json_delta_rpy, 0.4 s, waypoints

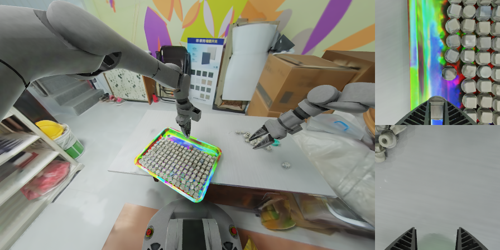R 470 -352 137, 12 40 -91, -99 -3 -15, 47. L 567 19 119, 2 -10 -99, -85 52 -7, 15. Base. Camera 51 25 646, 75 -1 -66, -1 -100 0

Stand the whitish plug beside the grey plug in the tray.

{"right": {"position": {"x": -18.9, "y": -86.5, "z": -13.6}, "rotation": {"roll": -7.3, "pitch": 3.4, "yaw": 3.9}, "grip": 0.40}, "left": {"position": {"x": -1.5, "y": -11.0, "z": -23.1}, "rotation": {"roll": 2.6, "pitch": -0.3, "yaw": 1.2}, "grip": 0.08}}
